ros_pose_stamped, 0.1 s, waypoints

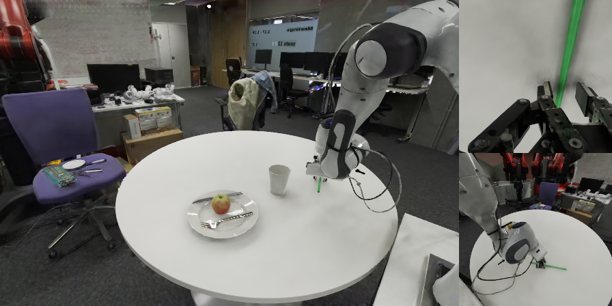R 480 -349 14, 14 -40 -91, 94 34 0, 34. Camera 179 563 567, 62 -65 -44, -72 -69 -1
pose: {position: {x: 0.4803, y: -0.3487, z: 0.0138}, orientation: {x: 0.561, y: 0.799, z: -0.127, w: 0.176}}
gripper: {position: 0.0337}

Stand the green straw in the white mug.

pose: {position: {x: 0.4795, y: -0.3484, z: 0.0117}, orientation: {x: 0.562, y: 0.798, z: -0.126, w: 0.177}}
gripper: {position: 0.0341}
